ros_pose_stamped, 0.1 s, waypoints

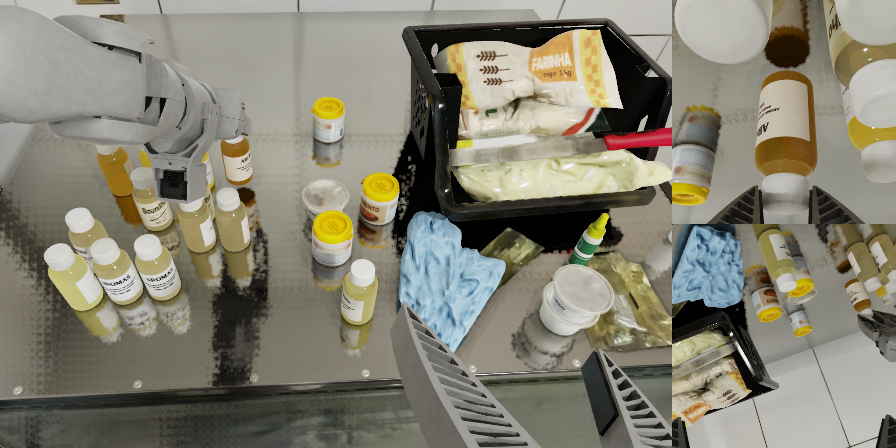R 363 -264 296, 92 1 -39, 11 95 30, 119. L 806 -52 119, 73 -14 -67, 19 98 -1, 29. Camera 246 -148 547, 65 -7 -75, -7 -100 4
right_pose: {position: {x: 0.3634, y: -0.2641, z: 0.2955}, orientation: {x: 0.131, y: 0.823, z: 0.094, w: 0.545}}
right_gripper: {position: 0.1185}
left_pose: {position: {x: 0.8061, y: -0.0518, z: 0.1192}, orientation: {x: 0.084, y: 0.909, z: -0.042, w: 0.407}}
left_gripper: {position: 0.0288}

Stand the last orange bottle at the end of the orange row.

left_pose: {position: {x: 0.8115, y: -0.0465, z: 0.1120}, orientation: {x: 0.074, y: 0.911, z: -0.033, w: 0.405}}
left_gripper: {position: 0.0159}
